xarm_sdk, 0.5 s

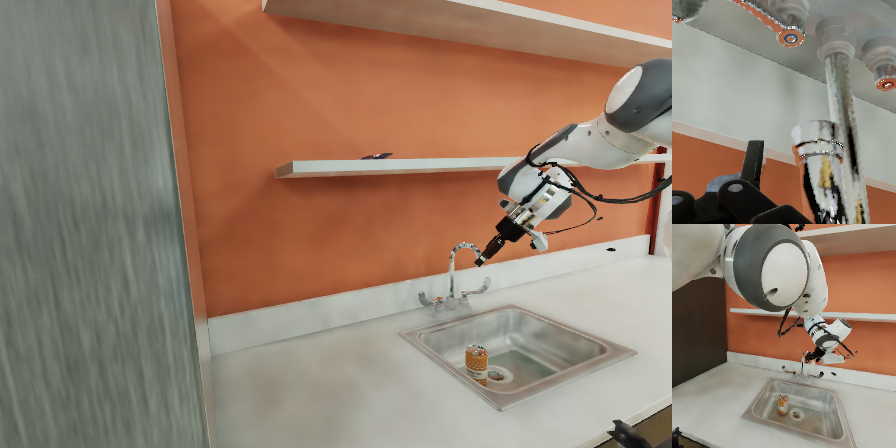R 718 -346 298, 50 36 -79, -58 81 1, 77. Camera -48 455 590, 92 -37 -15, -38 -92 -4
arm.set_servo_cartesian([717.9, -346.2, 297.7, 179.6, 38.1, -144.7])
arm.set_gripper_position(752)

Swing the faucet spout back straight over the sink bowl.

arm.set_servo_cartesian([728.3, -354.0, 293.7, 179.7, 36.7, -146.1])
arm.set_gripper_position(751)
